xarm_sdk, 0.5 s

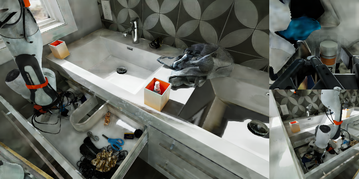R 354 224 -238, 19 11 -98, -93 33 -15, 40. Camera 111 -489 444, 62 35 -71, 44 -89 -5
arm.set_servo_cartesian([353.5, 223.6, -238.0, -171.5, 9.4, -107.8])
arm.set_gripper_position(408)

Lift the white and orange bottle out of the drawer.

arm.set_servo_cartesian([355.2, 221.0, -239.8, -170.1, 8.8, -107.6])
arm.set_gripper_position(406)
